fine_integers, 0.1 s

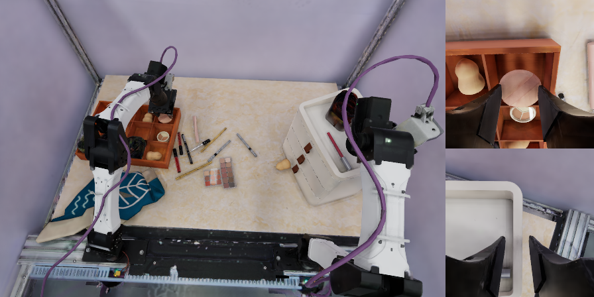R 214 -443 309, 25 -78 -58, -95 -31 1, 32. L 517 213 65, 40 -4 -92, -10 -99 0, 46. Camera -107 -40 894, 50 1 -87, 4 -100 1
21359,-44311,30913,19395,-13969,10014,3198,51702,21316,6509,30505,-1565,6325,4634

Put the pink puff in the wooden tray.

21351,-44316,30934,19382,-13973,10025,3188,53026,21215,6348,30300,-1273,7127,15
